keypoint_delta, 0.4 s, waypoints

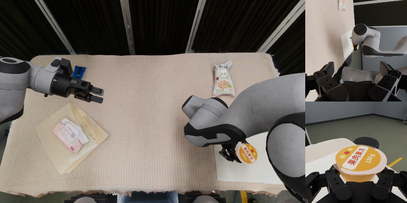R 375 782 76, 74 36 -56, -60 -2 -80, 63. L -185 592 253, 94 30 -19, 29 -95 -6, 85. Camera 873, 0 93 37, 100 0 0

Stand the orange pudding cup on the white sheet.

R541563501480482463527485528 L499500500502496500499504499
